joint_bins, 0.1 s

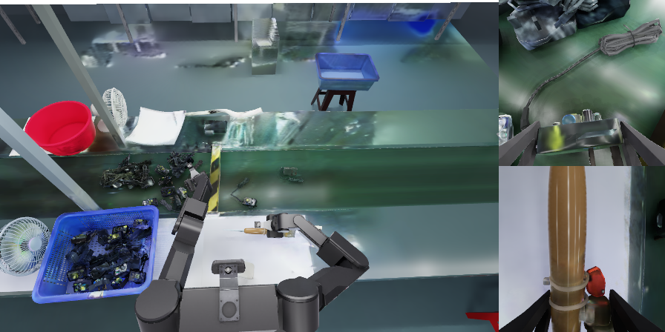R joints -37 46 51 -104 -43 44 65, 374 -171 95, 20 30 -93, 98 -3 20, 53. L joints 61 5 -24 13 35 40 -33, 687 204 34, 49 30 -82, 53 -85 1, 74. Camera -98 -38 1333, 56 -4 -83, -4 -100 2

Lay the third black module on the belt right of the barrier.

128 128 128 128 128 128 128 28 128 128 128 129 128 128 128 85
